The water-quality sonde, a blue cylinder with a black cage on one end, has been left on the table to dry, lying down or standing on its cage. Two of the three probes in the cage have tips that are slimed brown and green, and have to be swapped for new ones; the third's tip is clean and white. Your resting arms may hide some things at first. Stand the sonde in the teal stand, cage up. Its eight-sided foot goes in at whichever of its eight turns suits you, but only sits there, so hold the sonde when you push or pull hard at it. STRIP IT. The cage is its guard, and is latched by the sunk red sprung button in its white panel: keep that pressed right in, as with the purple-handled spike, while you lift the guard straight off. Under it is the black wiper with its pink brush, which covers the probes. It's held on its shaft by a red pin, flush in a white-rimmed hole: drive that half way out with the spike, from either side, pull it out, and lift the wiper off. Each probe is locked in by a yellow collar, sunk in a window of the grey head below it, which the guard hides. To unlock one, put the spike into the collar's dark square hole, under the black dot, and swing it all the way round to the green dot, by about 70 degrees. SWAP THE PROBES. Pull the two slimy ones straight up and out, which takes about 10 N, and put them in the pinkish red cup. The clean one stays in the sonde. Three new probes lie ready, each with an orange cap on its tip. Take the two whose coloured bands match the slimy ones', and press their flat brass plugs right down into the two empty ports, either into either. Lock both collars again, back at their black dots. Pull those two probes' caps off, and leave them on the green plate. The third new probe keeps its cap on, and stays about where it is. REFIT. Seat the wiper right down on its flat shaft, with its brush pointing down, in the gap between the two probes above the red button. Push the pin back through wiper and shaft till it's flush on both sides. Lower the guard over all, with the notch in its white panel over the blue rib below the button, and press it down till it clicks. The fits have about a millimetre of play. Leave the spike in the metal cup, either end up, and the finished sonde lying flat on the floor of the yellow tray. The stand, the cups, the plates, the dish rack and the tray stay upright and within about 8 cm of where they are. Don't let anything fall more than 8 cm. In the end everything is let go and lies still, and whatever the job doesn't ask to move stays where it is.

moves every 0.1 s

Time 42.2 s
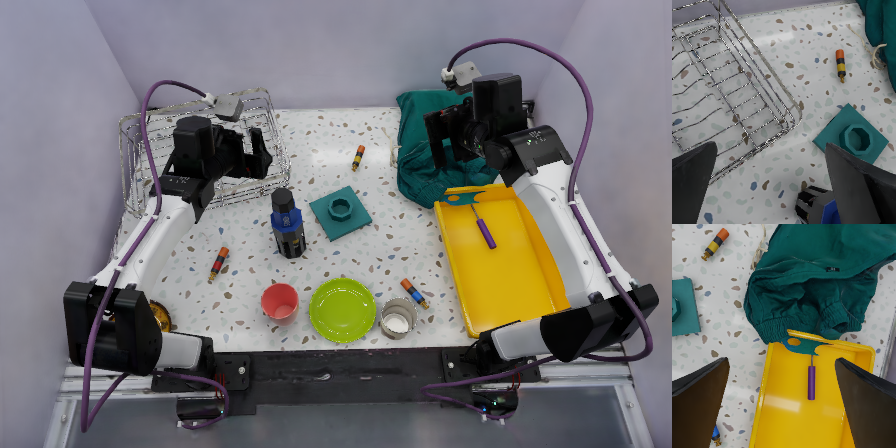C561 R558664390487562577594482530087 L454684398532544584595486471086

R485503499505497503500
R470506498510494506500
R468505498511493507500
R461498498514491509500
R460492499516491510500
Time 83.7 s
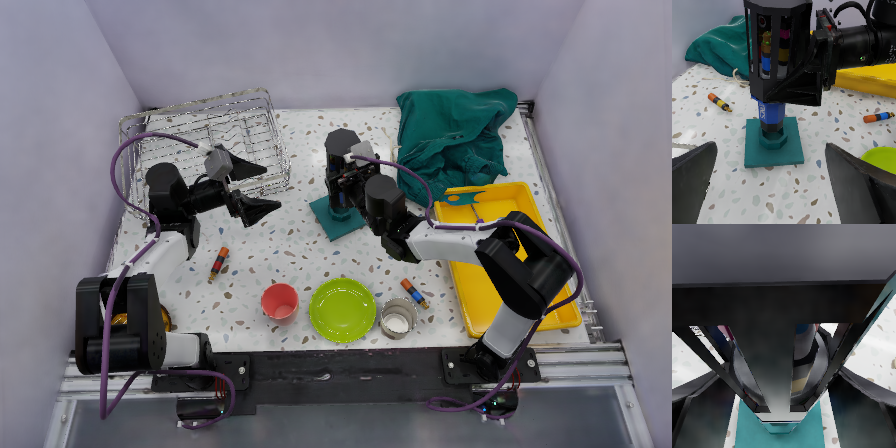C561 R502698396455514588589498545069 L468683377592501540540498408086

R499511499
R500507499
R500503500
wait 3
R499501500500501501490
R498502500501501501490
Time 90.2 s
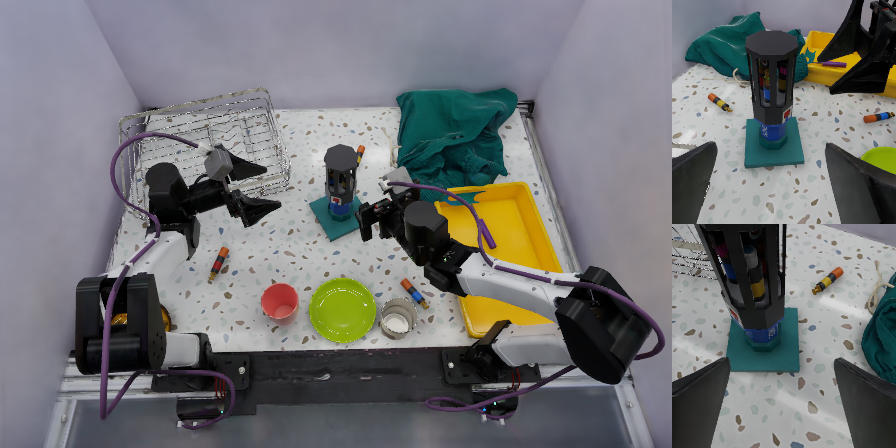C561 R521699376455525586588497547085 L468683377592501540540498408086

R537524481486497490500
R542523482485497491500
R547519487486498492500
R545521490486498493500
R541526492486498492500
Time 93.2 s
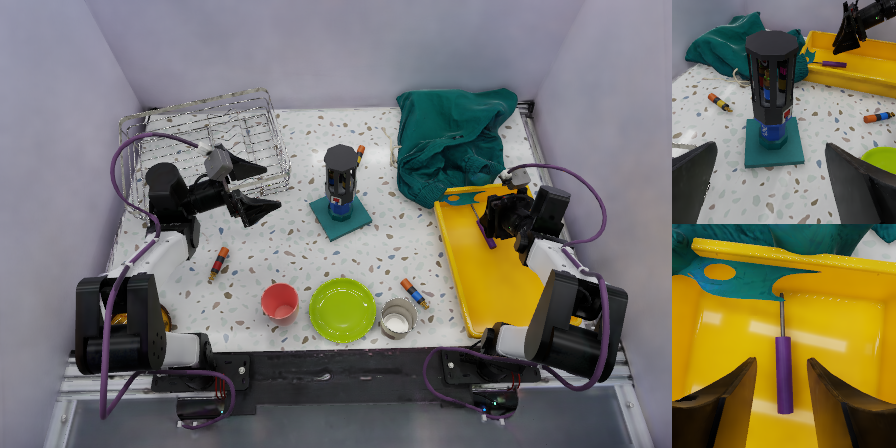C561 R591723382481557580597499524042 L468683377592501540540498408086

R500518494498498502500
R498516494498497502500
R496514494499497501500
R495511495499497501500
R495509496499497501500
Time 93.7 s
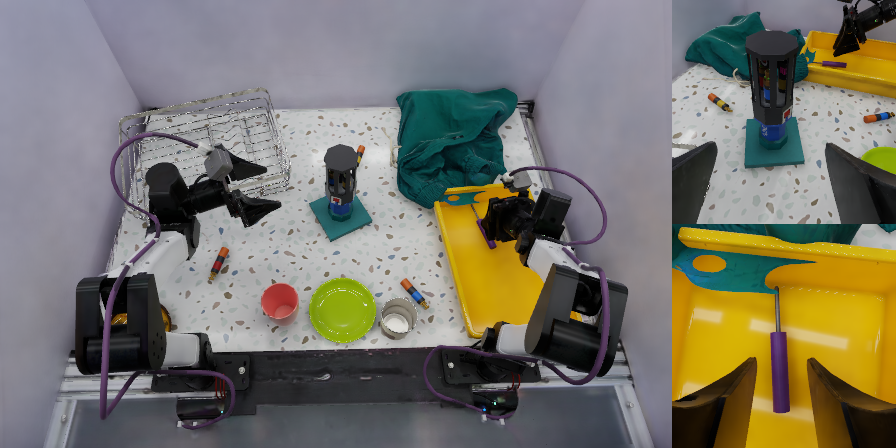C561 R593725382481558579597499523042 L468683377592501540540498408086

R495509496499497501500
R495509496499497501500
R495508496499497501500
R496506497
R498502499
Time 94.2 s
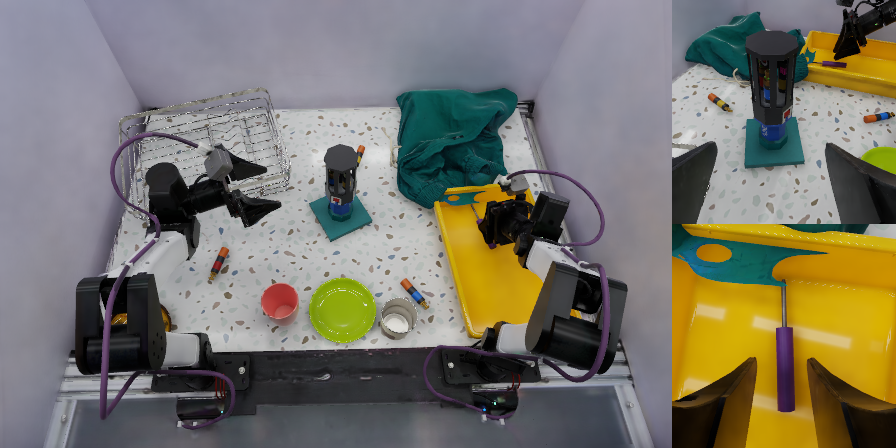C561 R591727381479559578597501526042 L468683377592501540540498408086

hold
hold
hold
hold
R503507505502500499500
R506511510505500498500
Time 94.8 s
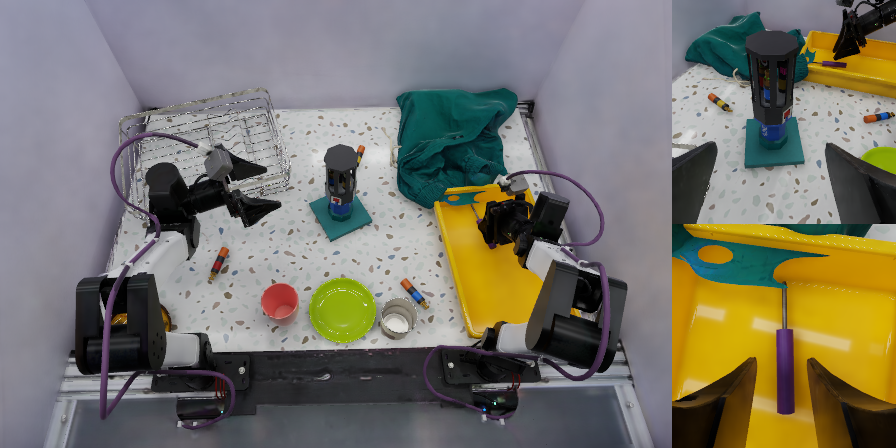C561 R592728381478558579596500526042 L468683377592501540540498408086

R506512511505500498500
R504509508504500498500
R502502506504500498500
R501502504502500499500
R500505501
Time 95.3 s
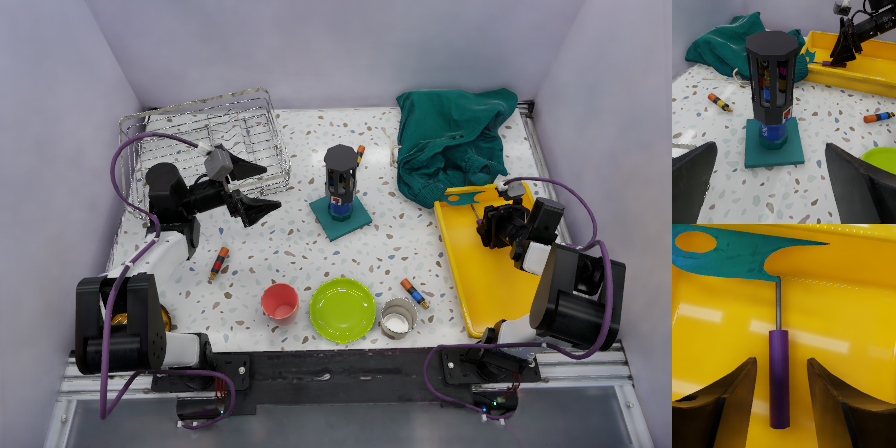C561 R592733382479557579596499526042 L468683377592501540540498408086

R499507500
R499507498499500500500
R499507498
R499505499499500500500
R499503500
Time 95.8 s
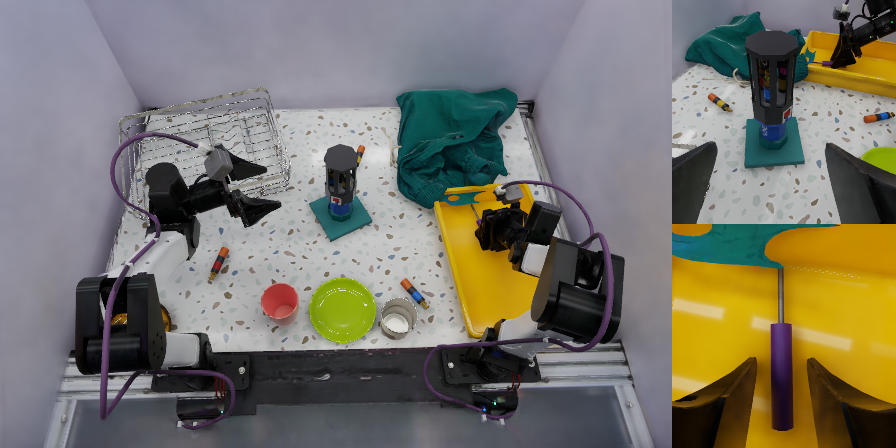C561 R592736381478558578596500526042 L468683377592501540540498408086

hold
hold
hold
R500501500499500500460
R500501500499501500460
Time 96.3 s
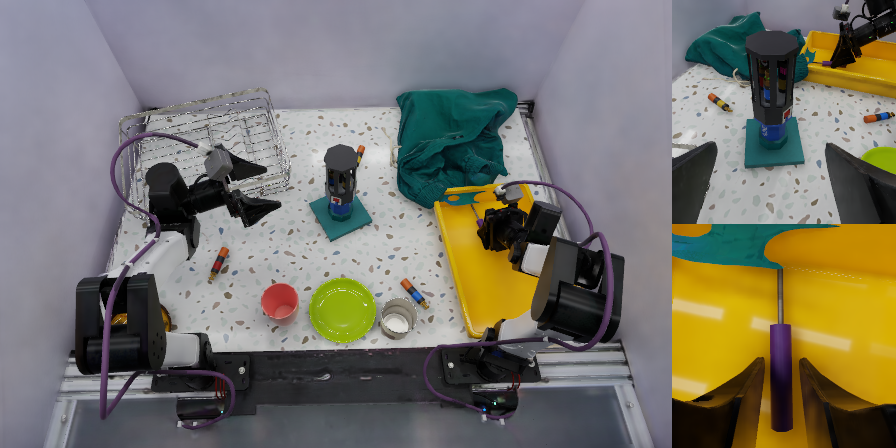C561 R592736381478558579596500526023 L468683377592501540540498408086

R500501500499501500472
R501501500499501500484
R501501500499501500484
R501501500499501500484
R500498485496500502490 L513505506499504502500
R498495470493499503490 L525509512498509504500
R496493458490497505490 L534513518497512506500
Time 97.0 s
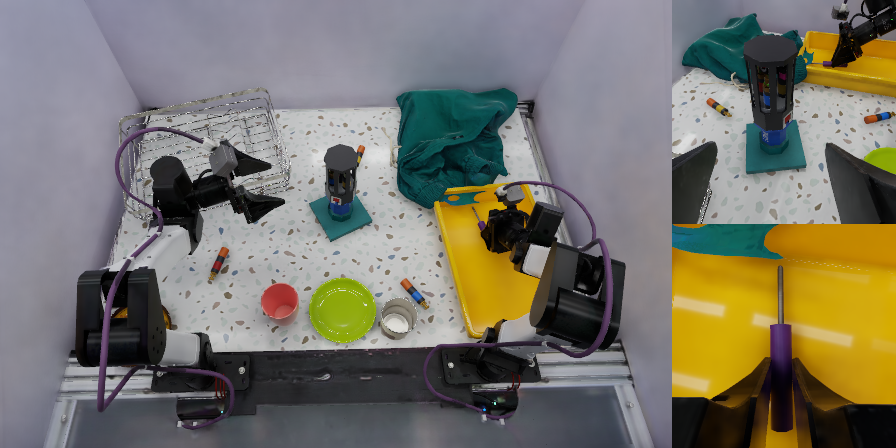C561 R593735378479560577597501525017 L471683379594502535535500406086

R497484460491499505490 L540517518495514506500
R496480466492500505490 L540519516495514507500
R496479473493501505490 L537517514495513506500
R493473482493506504490 L537514515496513506500
R490468490494510503490 L537512515496513505500
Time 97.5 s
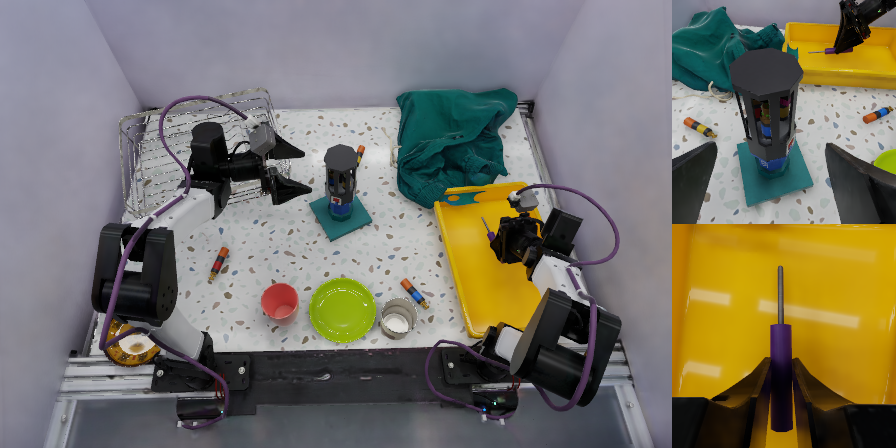C561 R594728368482565574598505520017 L486685388598509520520500402086

R488469493493513503490 L534510514497512504500
R478471494492516503490 L524509507497509503500
R472474493490519504490 L514507502497506502500
R474480493491518503490 L506505498498504501500
R474479494492519503490 L504503498499503500500
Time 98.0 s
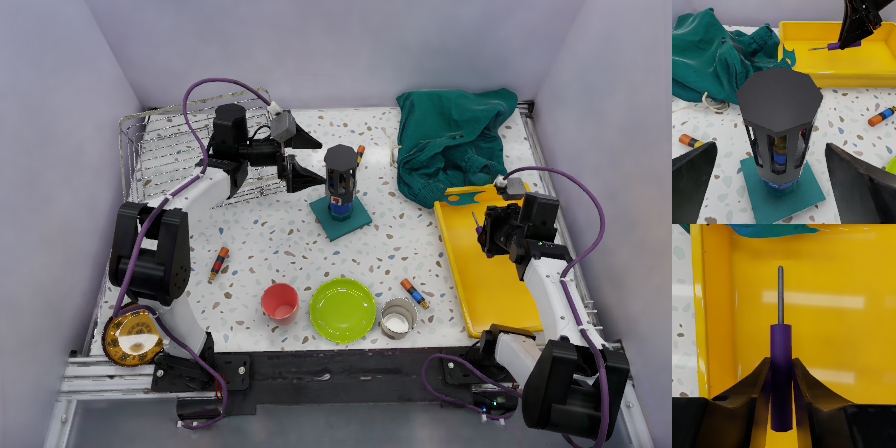C561 R583718366489571570599507509017 L493685393599511513513501401086

R474479494492520503490 L504504496498503500500
R471478495493518503490 L504505496498503500500
R468476496493517503490 L504505496498503500500
R470478495493518504490 L503505496498503500500
R469480494492517504490 L503505496498503500500
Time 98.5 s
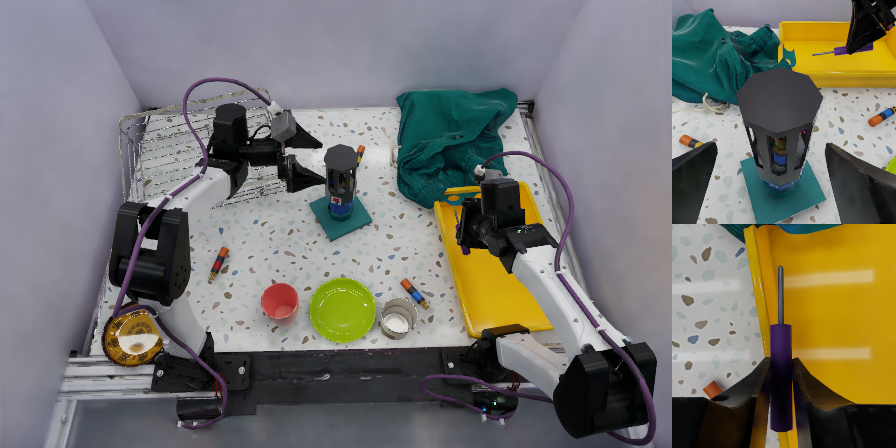C561 R568712365495577563599510496017 L494685393599511513513501401086

R467480495493517504490 L503505496498503500500
R466480496494517504490 L503504496498503500500
R465479497495517504490 L502503496
R465480499498517504490 L501501497
R465481501501517504490
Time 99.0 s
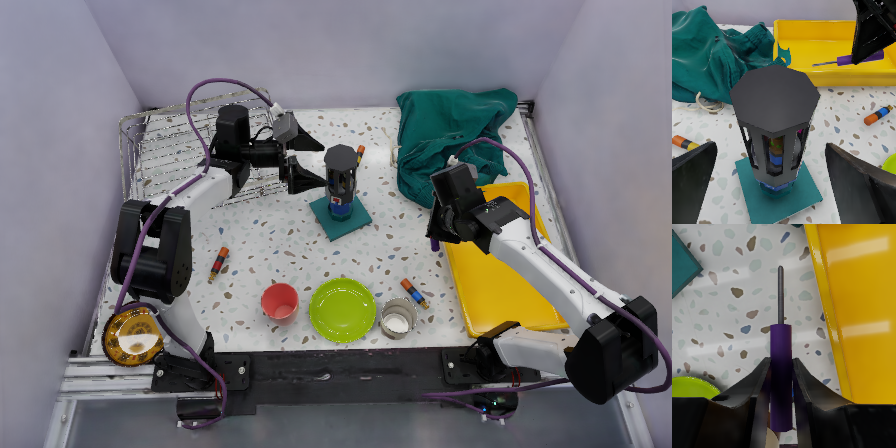C561 R552707364498582557598513484017 L494687392599511510511499401086

R464482502503516504490
R463484503506515504490
R462484505510514504490
R463484505512514504490
R462486505515514504490
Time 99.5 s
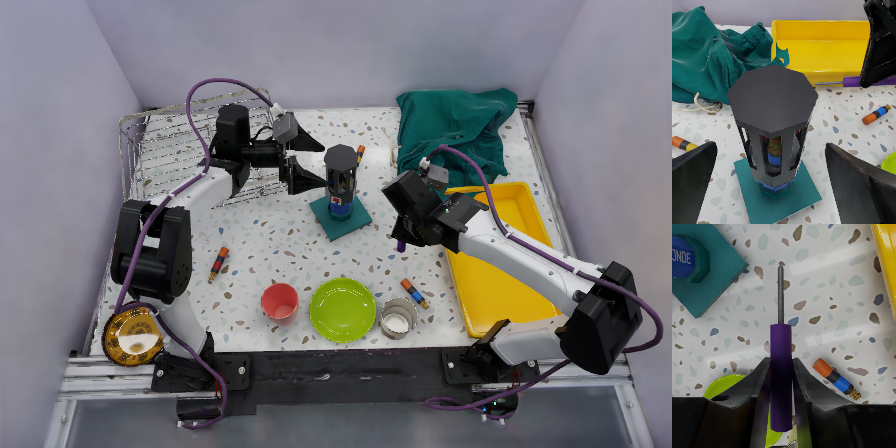C561 R535705362500580560596518476017 L494687392599511510510499400086

R461486506517513505490
R462486507518513505490
R460487508519513505490
R458486509519513506490
R460487507518512506490
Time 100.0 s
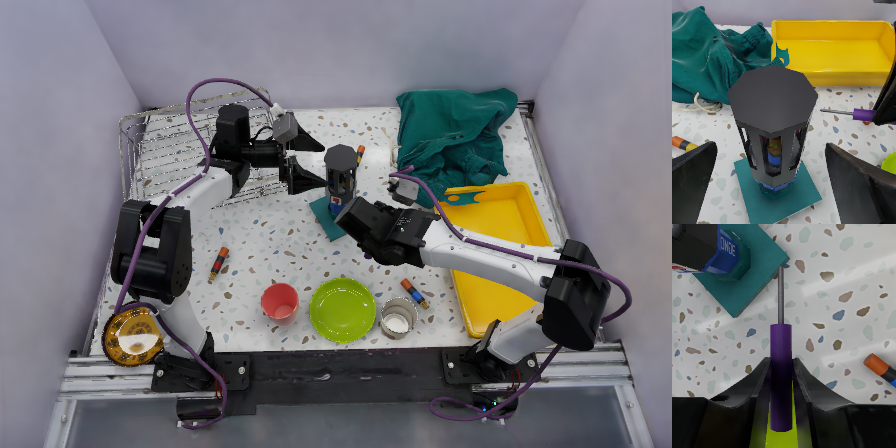C561 R520707360503572569594522473017 L494687392599511510510499400086

R460488506518511506490
R459488505518511506490
R461489505518510505490
R462489504516508505490
R469489505515507504490
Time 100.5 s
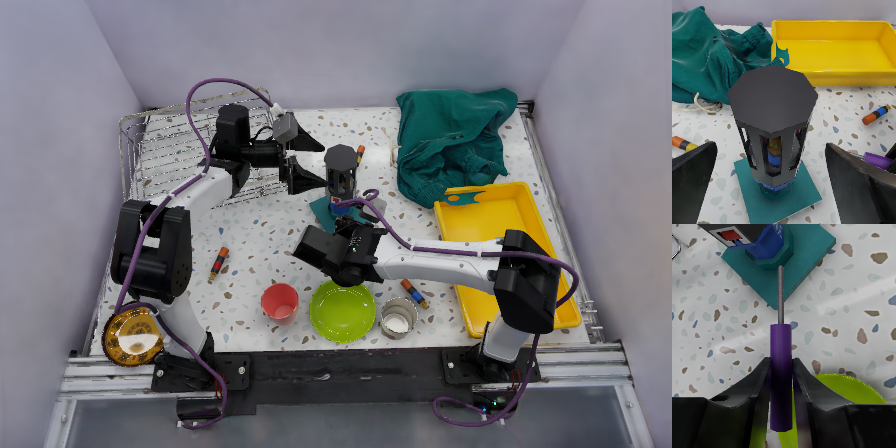C561 R502710358505563578591529471017 L494687392599511510510499400086

R474487506513506504490
R478486506512505503490
R482486505511504502490
R487486504510504502490
R494487507508503501490
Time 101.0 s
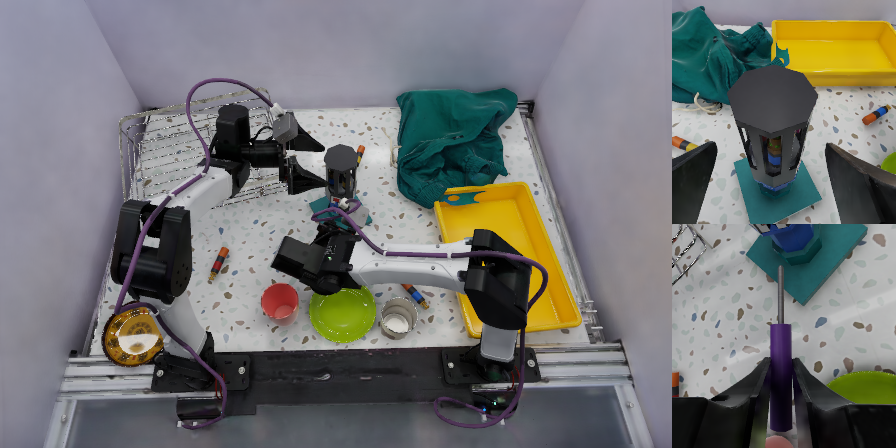C561 R494711358506558582590533470017 L494687392599511510510499400086

R499487510506502500490
R502487513505502499490
R502488515505501499490
R503489516504501498490
R503490516504501498490
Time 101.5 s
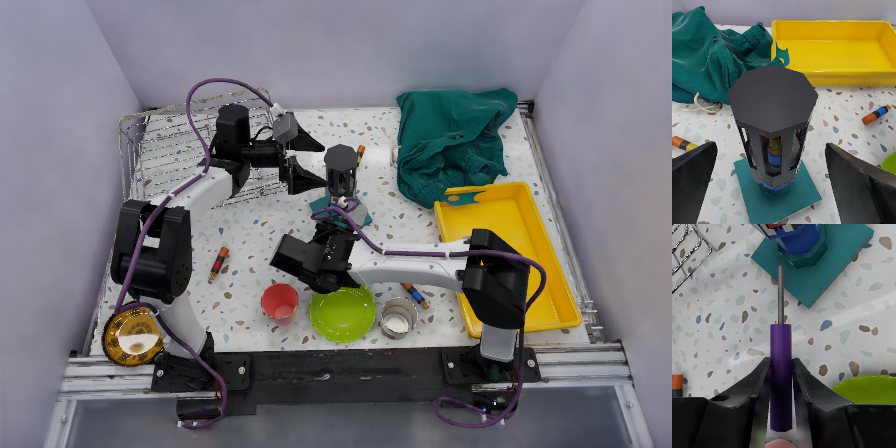C561 R493711359505557582589534471017 L494687392599511510510499400086

R503491513504501498490
R502491509504500499490
R501491507503500499490
R502492506503501499490
R504493505503501498490
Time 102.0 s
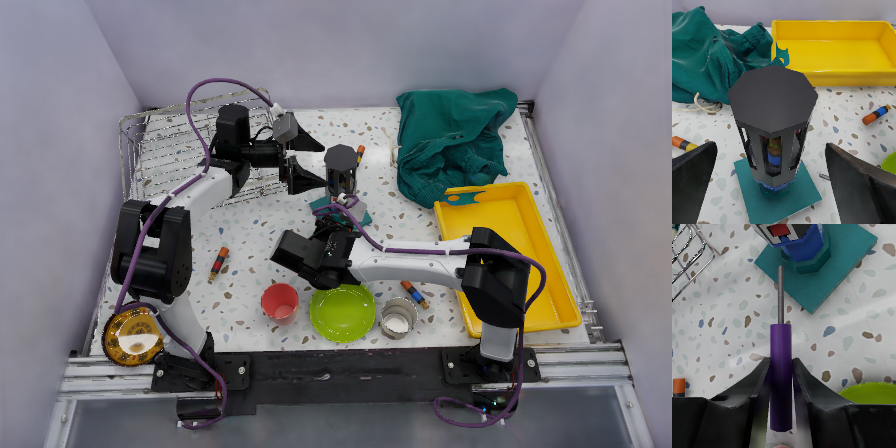C561 R493711361505556583589534471017 L494687392599511510510499400086

R504493505503501498490
R504493505503501498490
R503493505503501499490
R502493504
R501494503
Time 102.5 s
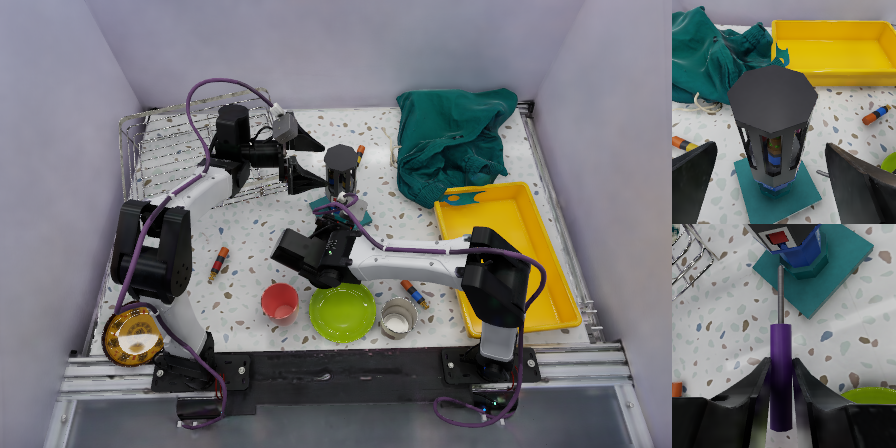C561 R494710362506555583590533472017 L494687392599511510510499400086

R500494502
R500495501
R499496501
R499497500
R499497500
R499497500
R499497500
R499497500
R499498500
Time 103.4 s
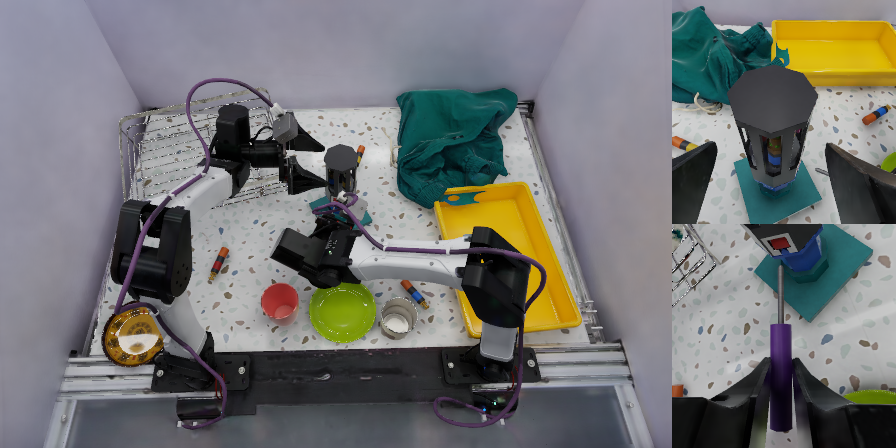C561 R494709362506554584590533472017 L494687392599511510510499400086

R500498500
hold
hold
hold
R500502499
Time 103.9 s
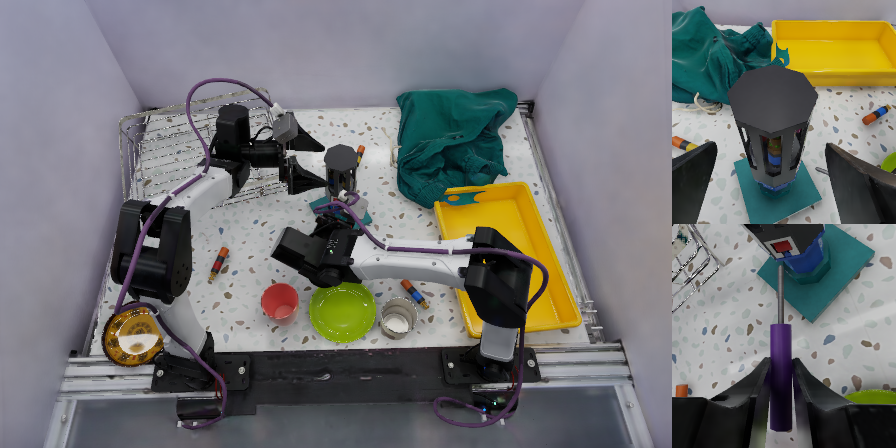C561 R494708362506554584590534472017 L494687392599511510510499401086

R500502499
R500503503
R500503506
R500503509
R499504508
R500505507
R501506505
